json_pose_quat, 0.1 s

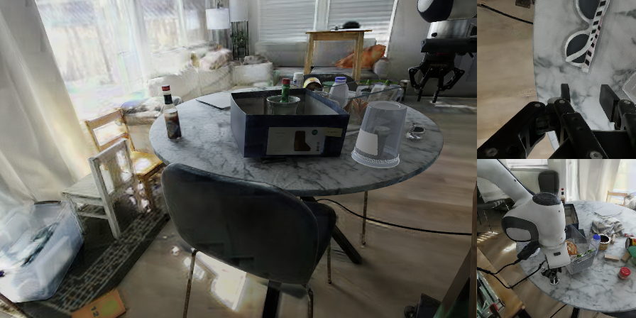R 321 -371 101, 0 -1 -100, 98 21 -1, 37. Camera 258 610 336, 58 -66 -47, -77 -64 -5
{"arm": {"position": [0.321, -0.371, 0.101], "rotation": [0.001, 0.628, 0.778, -0.004], "gripper": 0.037}}

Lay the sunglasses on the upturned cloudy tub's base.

{"arm": {"position": [0.326, -0.336, 0.091], "rotation": [0.002, 0.660, 0.751, 0.000], "gripper": 0.038}}
